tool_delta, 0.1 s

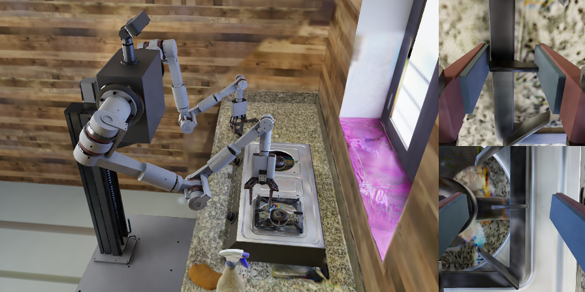R 153 991 1068, -4 94 -33, -99 -1 11, 63. L 106 1156 1846, 0 100 0, 92 0 40, 36. Camera 1176, 0 56 83, 100 0 0

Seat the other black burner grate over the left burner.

R500500500500500500501 L500499489500500500464
